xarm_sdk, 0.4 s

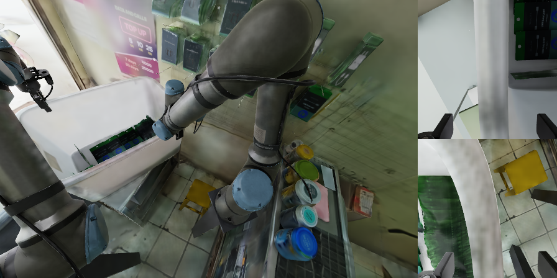R 454 -170 -35, 0 0 -100, -94 -34 0, 88. L 776 406 -28, 1 0 -100, -94 -34 -1, 87. Camera -59 -40 663, 49 -36 -80, -37 -91 19
right.set_servo_cartesian([453.8, -169.6, -35.5, -180.0, 0.2, -69.9])
right.set_gripper_position(850)
left.set_servo_cartesian([775.9, 405.9, -28.4, -179.7, 0.0, -70.2])
left.set_gripper_position(843)

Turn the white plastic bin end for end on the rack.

right.set_servo_cartesian([453.5, -170.3, -36.4, -180.0, 0.3, -69.9])
right.set_gripper_position(458)
left.set_servo_cartesian([777.1, 407.4, -29.1, -179.7, 0.0, -69.8])
left.set_gripper_position(458)
